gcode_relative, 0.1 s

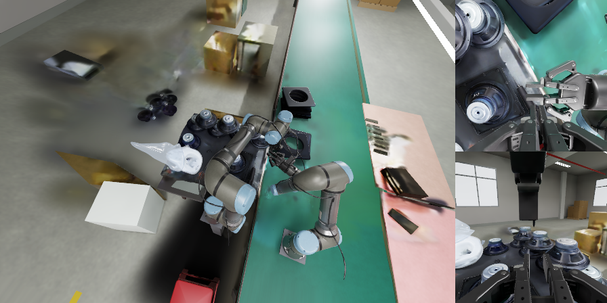R 475 53 249, 44 90 0, 90 -44 0, 23. L 462 50 326, 0 0 -100, -42 -91 0, 7. Camera -263 91 1304, 51 19 -84, 37 -93 1

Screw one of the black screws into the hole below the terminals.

T1 G91 G1 X0.0 Y0.0 Z0.0 A0.0 B0.0 C0.0 S24.0
T2 G91 G1 X-3.6 Y29.5 Z-18.6 A0.0 B-0.1 C4.1 S0.0
